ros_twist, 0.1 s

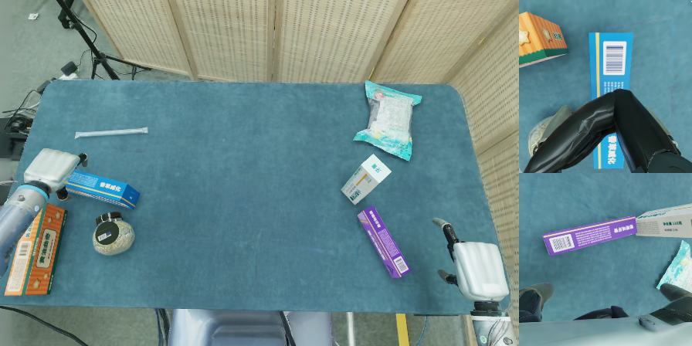R 319 -423 174, 41 21 -89, 87 20 45, 104, tips -13 71 132, -25 164 131, -25 77 86, -40 78 73, -56 70 69. L 477 436 118, 0 0 -100, 97 -24 0, 80, tips 10 76 129, 26 145 142, 32 71 98, 44 75 81, 57 70 67. Camera 233 -34 850, 35 0 -94, 2 -100 0

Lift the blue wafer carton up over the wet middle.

right_twist: {linear: {x: 0.000, y: 0.000, z: 0.000}, angular: {x: 0.00, y: 0.00, z: 0.00}}
right_gripper: {position: 0.104}
right_thumb: {thumb_x: 0.000, thumb_y: 0.000, thumb_z: 0.000}
right_index: {index_x: 0.000, index_y: 0.000, index_z: 0.000}
right_middle: {middle_x: 0.000, middle_y: 0.000, middle_z: 0.000}
right_ring: {ring_x: 0.000, ring_y: 0.000, ring_z: 0.000}
right_little: {little_x: 0.000, little_y: 0.000, little_z: 0.000}
left_twist: {linear: {x: 0.000, y: 0.000, z: 0.000}, angular: {x: 0.00, y: 0.00, z: 0.00}}
left_gripper: {position: 0.078}
left_thumb: {thumb_x: 0.000, thumb_y: 0.000, thumb_z: 0.000}
left_index: {index_x: 0.000, index_y: 0.000, index_z: 0.000}
left_middle: {middle_x: 0.000, middle_y: 0.000, middle_z: 0.000}
left_ring: {ring_x: 0.000, ring_y: 0.000, ring_z: 0.000}
left_little: {little_x: 0.000, little_y: 0.000, little_z: 0.000}
